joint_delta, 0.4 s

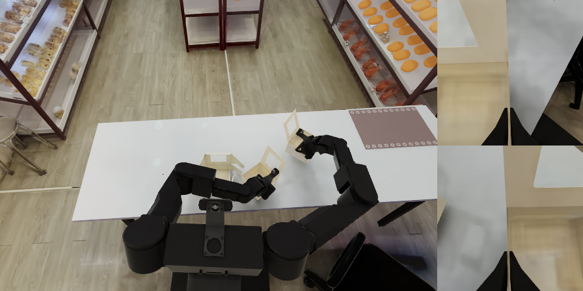R joints -66 53 71 -52 -65 56 37, 544 -372 158, 33 48 -81, 82 -57 0, 2. L joints 59 7 -98 91 63 51 -48, 360 -223 111, 39 -47 -79, -77 -64 1, 2. Camera -176 -31 1240, 56 4 -83, 4 -100 -2

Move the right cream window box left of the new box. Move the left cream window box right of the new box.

R500498500500503501498499 L478499486477495490519499
